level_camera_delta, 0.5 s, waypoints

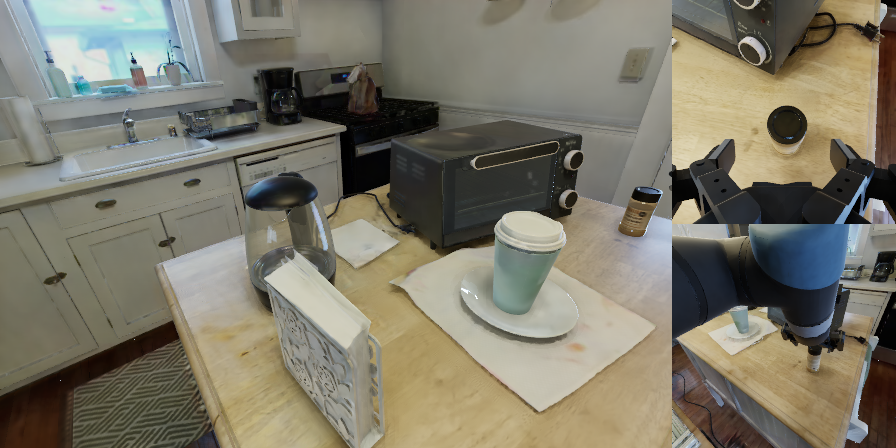R 655 271 608, -43 82 38, 66 0 76, 85. Camera 400, -3 47 88, 100 6 0

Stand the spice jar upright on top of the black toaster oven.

R504501502500500500498
